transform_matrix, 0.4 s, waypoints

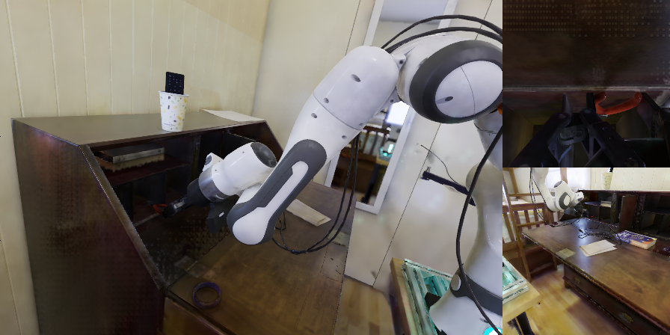R 757 75 47, 72 -7 -69, 9 100 0, 49. Camera 366 587 421, 31 -90 -32, -91 -38 17
matrix: -0.692 0.089 0.717 0.757 0.060 0.996 -0.067 0.075 -0.720 -0.003 -0.694 0.047; gripper: 0.049

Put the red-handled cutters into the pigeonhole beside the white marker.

matrix: -0.635 0.126 0.762 0.825 0.079 0.992 -0.098 0.069 -0.768 -0.003 -0.640 0.024; gripper: 0.009
